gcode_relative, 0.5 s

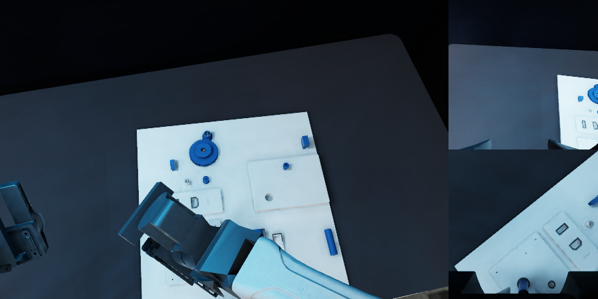R 279 25 77, 34 34 -88, 70 -72 0, 32. L 339 247 245, 77 -1 -64, 0 -100 1, 73. Camera 152 -4 769, 41 -10 -91, -23 -97 0

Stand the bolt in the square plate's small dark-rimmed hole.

T1 G91 G1 X26.4 Y-49.3 Z14.4 A0.2 B-0.2 C-9.5 S31.9
